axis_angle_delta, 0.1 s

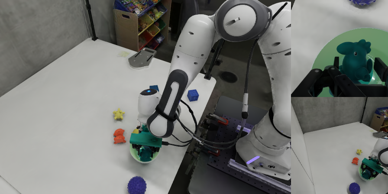R 432 198 53, -13 33 -94, 95 32 -2, 62. Camera 257 523 892, 32 -58 -75, -88 -47 0

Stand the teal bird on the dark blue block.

position: 0.3 0.0 -0.7; rotation: 0.49 -0.72 0.49 1.3; gripper: 6.2
